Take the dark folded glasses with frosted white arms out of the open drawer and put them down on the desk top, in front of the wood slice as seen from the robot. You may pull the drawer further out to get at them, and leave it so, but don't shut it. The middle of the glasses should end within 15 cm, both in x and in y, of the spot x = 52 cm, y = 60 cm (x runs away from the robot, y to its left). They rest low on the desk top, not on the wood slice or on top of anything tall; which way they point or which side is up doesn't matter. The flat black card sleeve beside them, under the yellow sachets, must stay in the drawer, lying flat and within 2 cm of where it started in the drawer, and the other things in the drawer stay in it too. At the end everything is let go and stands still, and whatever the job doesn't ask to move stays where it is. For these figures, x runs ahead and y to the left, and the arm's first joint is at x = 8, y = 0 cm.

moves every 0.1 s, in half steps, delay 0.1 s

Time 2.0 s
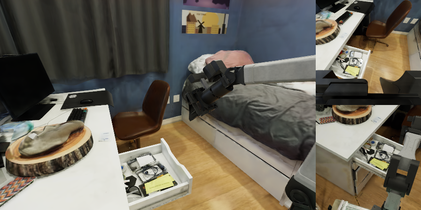C523 R536583398451570552575503566073

R297652469499414518500
R306660445500414520500
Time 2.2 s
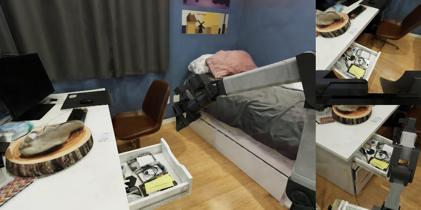C523 R517599396438570535556508582073

R326662422500416520500
R351654408500422523500
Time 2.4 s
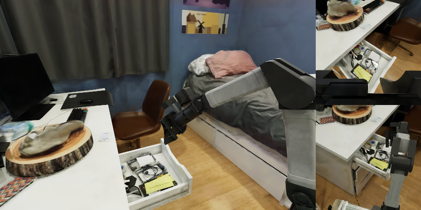C523 R503613391430569520537512592073

R379640402500428523500
R406618408500438523500
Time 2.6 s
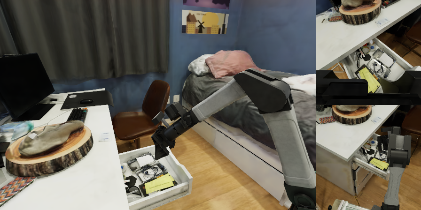C523 R493626382426567505519515597073

R432592421500450520500
R456558446502466516500
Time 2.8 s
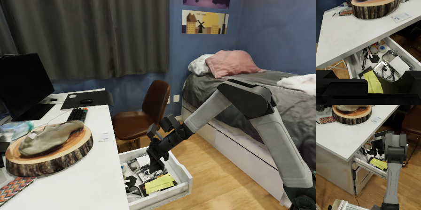C523 R488635375423564494506516598073

R474530470503478513500
R487514487502488509500
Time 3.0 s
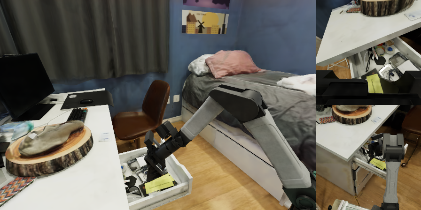C523 R485637373422561490499516599073

R495514491501492504500
R503520490
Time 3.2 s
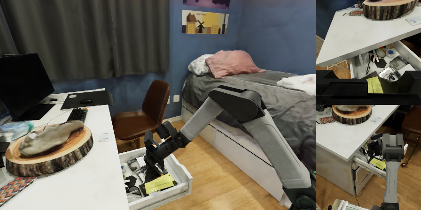C523 R484636373420559489498514599073

R506522488
R506524488
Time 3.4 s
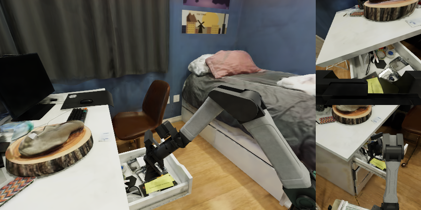C523 R484636373420559489497514599073

R507524490
R508520491
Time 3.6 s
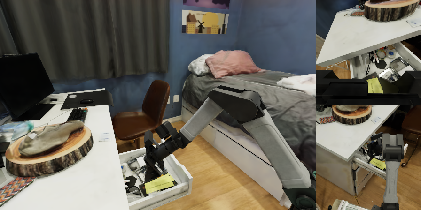C523 R484636373420559488496514599073

R507512492
R504504495
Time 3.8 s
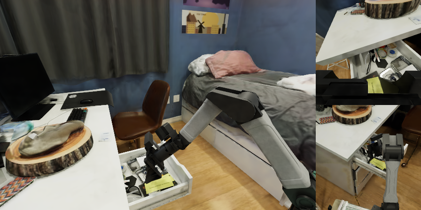C523 R484638372420559487495515599073

R505502496
R503502498
R503502498
R503502498
R503502498
R503502498
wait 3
R485516494499500498493
R467532490500498497493
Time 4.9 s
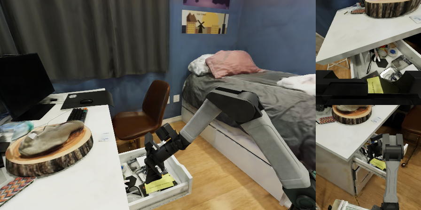C523 R484638372421559487495515599071

R452546487499496496487
R440546491502496496487
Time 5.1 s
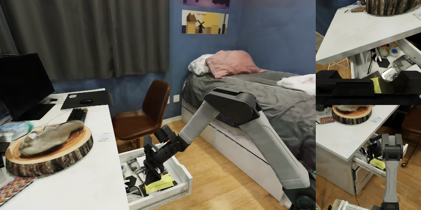C523 R483642370422560485494516598062

R442536500503498498487
R445530507504500499489
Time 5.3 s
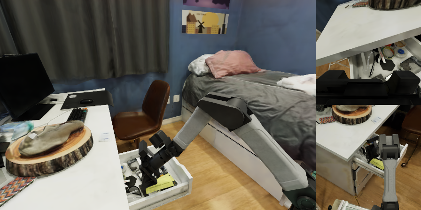C523 R479647368423561482491517598048

R455532510504504499487
R462536509
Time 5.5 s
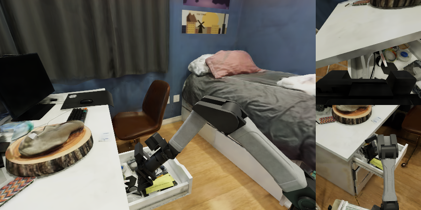C523 R474650368423561482489515598031

R469536506
R470530510
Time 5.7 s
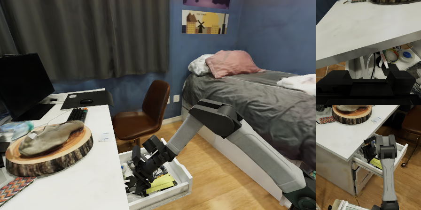C523 R473653367424562481489516598037

R471518515
R471508518504504505500
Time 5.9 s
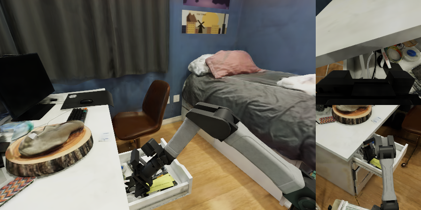C523 R472656366425563481490517598036

R471502518504504505500
R474498515504504505500
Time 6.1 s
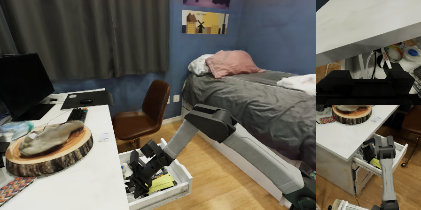C523 R471658367425563481490517598036

R478496514504504505500
R483498511502504503500
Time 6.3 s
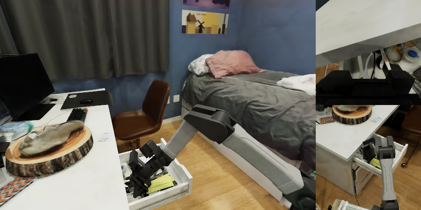C523 R471658367425563481490517598036

R483498511502504503493
R483496511502504503493
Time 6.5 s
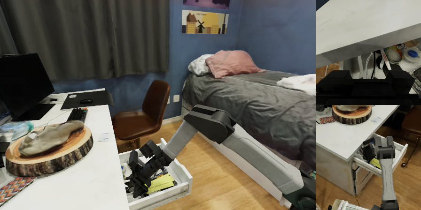C523 R470658367425563481490517598032

R484498512504504502487
R487498510504504502487
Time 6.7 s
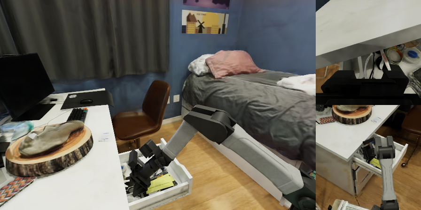C523 R470658367424563482490517598025

R490496507502504503487
R494498505501502502490
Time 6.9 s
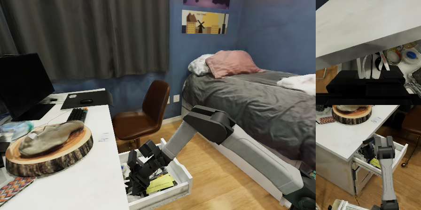C523 R469658368424563483491516598017

R497498502501502502494
R497498502501500502491
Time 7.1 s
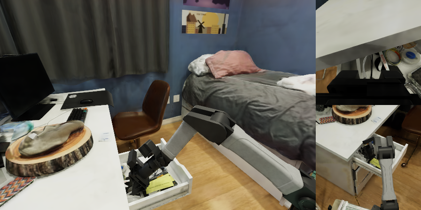C523 R469658368424563483492516598016

R498498501501500502494
R500498500500500500494
